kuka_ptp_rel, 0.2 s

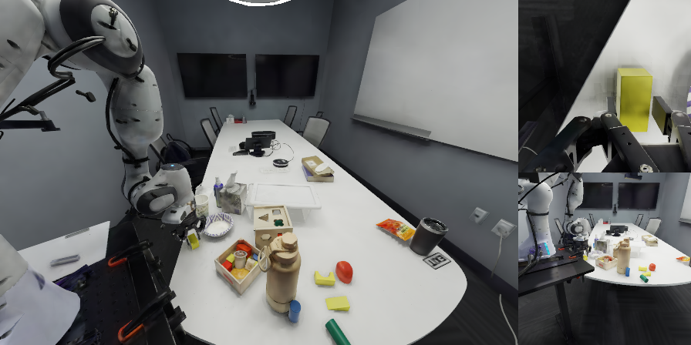R joints 21 43 3 -146 17 190 102, 356 140 30, 0 0 -100, 99 -11 0, 43. Camera 221 -412 597, 62 64 -45, 72 -70 -1

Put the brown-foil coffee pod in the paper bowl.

PTP_REL {A1 0.16, A2 -3.40, A3 -0.42, A4 -1.85, A5 0.46, A6 -1.67, A7 0.27}
GRIP(42.4)
